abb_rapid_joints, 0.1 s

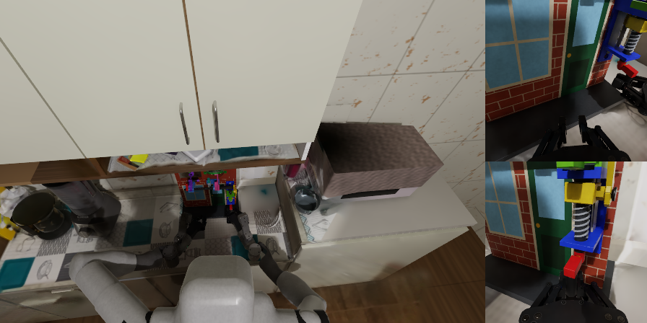R joints 20 18 -54 -71 28 -18 -14, 553 6 79, 88 47 0, 47 -88 0, 12. L joints -73 54 126 -102 -84 -36 25, 503 139 80, 86 -43 -27, -40 -90 16, 18. Camera -78 -32 1231, 63 -2 -77, -1 -100 2
T_ROB_R: MoveAbsJ [19.5,17.8,-53.6,-71.4,28.0,-18.1,-13.6], vmax, fine, tool0;
T_ROB_R: g_MoveTo 12.2;
T_ROB_L: MoveAbsJ [-72.6,53.6,125.6,-102.4,-84.4,-35.7,24.9], vmax, fine, tool0;
T_ROB_L: g_MoveTo 18.0;

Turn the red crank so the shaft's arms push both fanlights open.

T_ROB_R: MoveAbsJ [20.0,17.4,-54.0,-70.9,28.2,-18.7,-11.8], vmax, fine, tool0;
T_ROB_R: g_MoveTo 6.1;
T_ROB_L: g_MoveTo 17.6;
